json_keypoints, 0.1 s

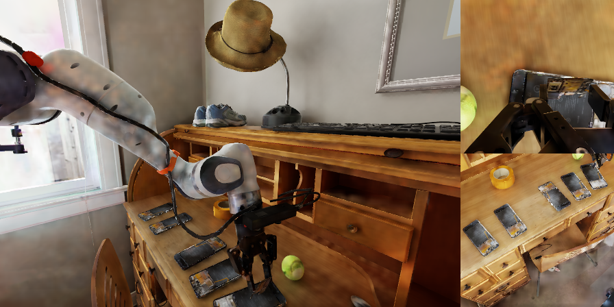R 587 -458 244, -16 -35 -92, -93 37 2, 45. Camera 232 -642 638, 78 60 -19, 61 -79 0
{"arm": {"points": [605.9, -415.6, 354.5, 617.7, -469.8, 243.2, 556.9, -445.9, 244.3]}}

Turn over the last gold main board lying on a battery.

{"arm": {"points": [617.3, -378.4, 344.6, 604.2, -460.0, 256.7, 580.4, -452.4, 256.8]}}
